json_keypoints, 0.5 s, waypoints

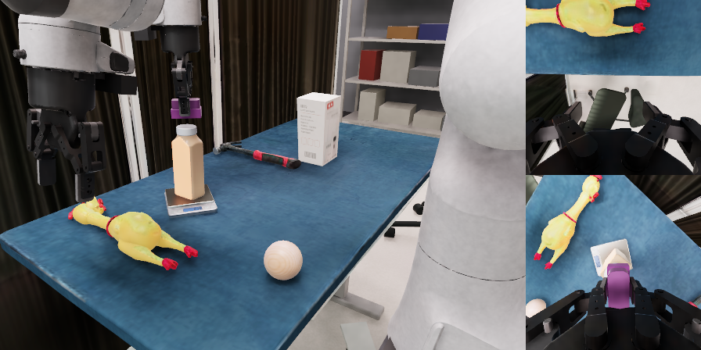R 575 135 222, 0 0 -100, 67 -74 -1, 28. L 464 458 179, -1 18 -98, -100 -4 0, 85. Camera -26 668 390, 55 -74 -38, -80 -60 0
{"right": {"points": [575.5, 134.9, 342.3, 558.8, 153.3, 222.4, 591.1, 117.6, 222.1]}, "left": {"points": [464.5, 435.7, 296.9, 411.2, 455.4, 178.9, 515.8, 459.7, 178.8]}}

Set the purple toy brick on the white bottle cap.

{"right": {"points": [576.5, 143.4, 337.0, 569.5, 150.5, 217.0, 583.0, 135.6, 217.0]}, "left": {"points": [464.2, 435.3, 296.5, 410.8, 454.9, 178.6, 515.5, 459.3, 178.5]}}
